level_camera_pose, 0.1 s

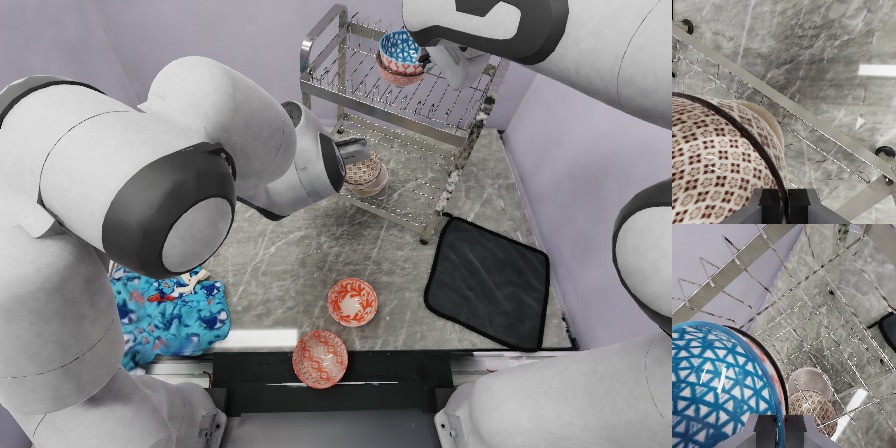R 181 432 625, -14 96 25, 48 29 -83, 4. L 9 686 574, 32 88 36, -94 35 -1, 4. Camera 856, 2 86 51, 100 -2 0
R545608406486596525548529417004 L502672394532588536406535499004

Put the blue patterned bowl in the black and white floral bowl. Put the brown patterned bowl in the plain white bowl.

R544607406485595527549531418000 L510671398531586540408537492000
